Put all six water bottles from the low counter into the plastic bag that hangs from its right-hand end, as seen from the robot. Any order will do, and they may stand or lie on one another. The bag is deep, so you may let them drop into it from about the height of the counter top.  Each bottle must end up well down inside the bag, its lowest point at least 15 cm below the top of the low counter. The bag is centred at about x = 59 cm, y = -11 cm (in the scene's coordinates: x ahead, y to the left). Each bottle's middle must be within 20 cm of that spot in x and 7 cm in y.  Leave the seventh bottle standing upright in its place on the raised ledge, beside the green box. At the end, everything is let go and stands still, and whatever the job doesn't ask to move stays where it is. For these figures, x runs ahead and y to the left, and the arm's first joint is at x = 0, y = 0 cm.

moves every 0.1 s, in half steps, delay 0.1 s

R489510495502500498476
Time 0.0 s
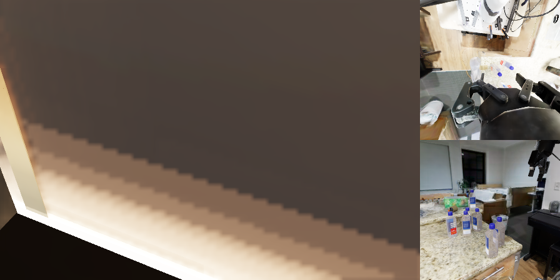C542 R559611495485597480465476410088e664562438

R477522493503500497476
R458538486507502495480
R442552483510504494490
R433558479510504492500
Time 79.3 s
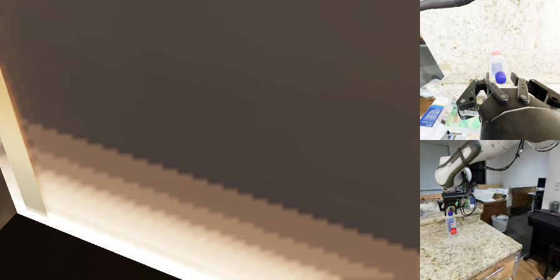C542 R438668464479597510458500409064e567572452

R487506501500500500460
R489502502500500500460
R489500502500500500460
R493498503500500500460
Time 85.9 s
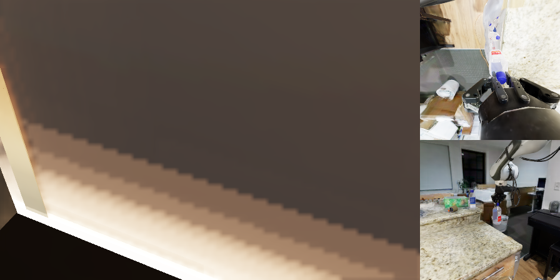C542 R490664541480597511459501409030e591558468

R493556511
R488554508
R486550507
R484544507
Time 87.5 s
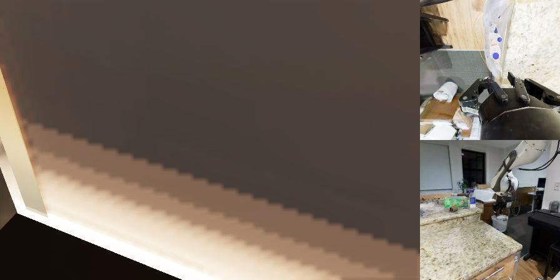C542 R490680541479597510459501409059e585562471

R488504509500502502506
R490504510
R490502506
R491500504
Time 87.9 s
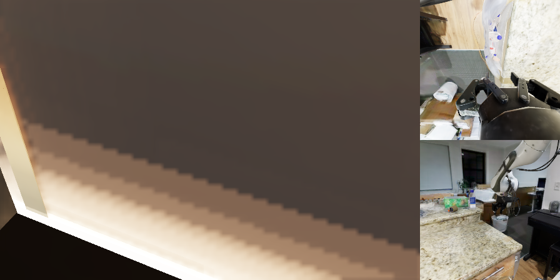C542 R489681542479597510458500409064e585562471

R496500501
R498498500
hold
hold
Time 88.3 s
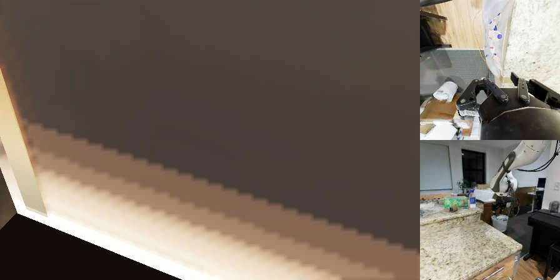C542 R488681542478597510458500409064e584562472

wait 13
R502480498498500500524
R502462498500498500524
R502420500500498500520
R502386502500500500510
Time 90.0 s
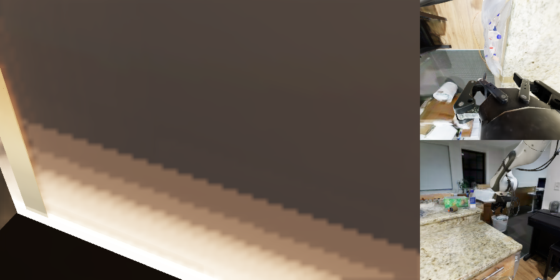C542 R488678541478597509459499409087e586561471

R503362503
R507352506
R509378506
R509406506
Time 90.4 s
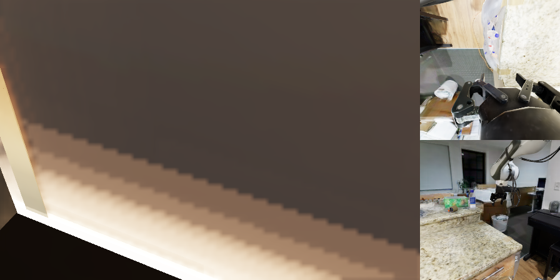C542 R488657541478597508458498409088e592558468

R507450506
R505482507
R502500509
R502504509
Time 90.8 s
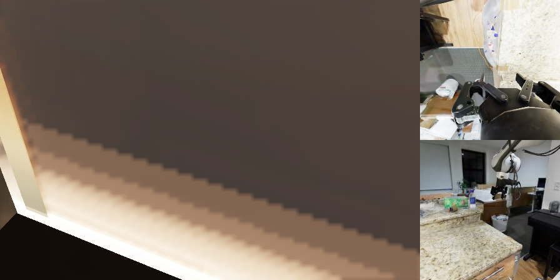C542 R489650541478597508458498409088e596556467

R500504508
R499504506
R497504503
R495502503
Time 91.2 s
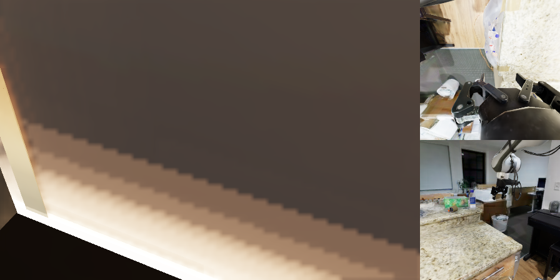C542 R489651541479597509458500409088e596556467

R495500503
R495498503
R497498503
hold
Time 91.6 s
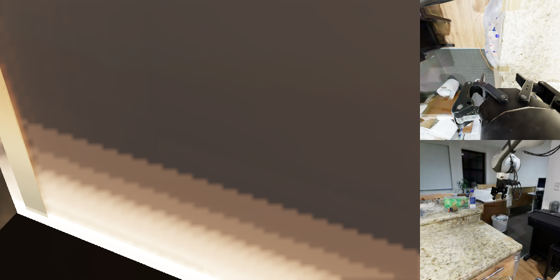C542 R489651542479597509458500409088e595556467

hold
hold
hold
hold
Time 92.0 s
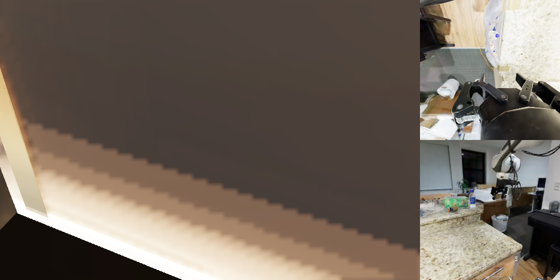C542 R489651542479597510458500409088e595556467

hold
hold
hold
hold
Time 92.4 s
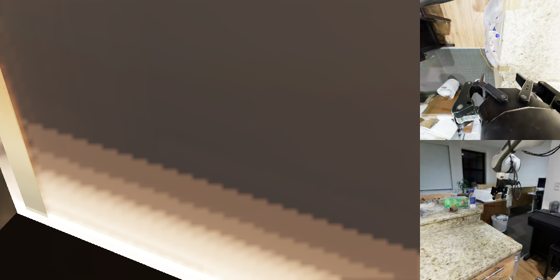C542 R489651542479597510458500409088e595556467

hold
hold
hold
hold
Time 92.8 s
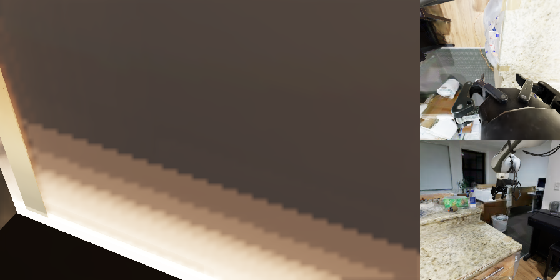C542 R489651542479597510458500409088e595556467

done
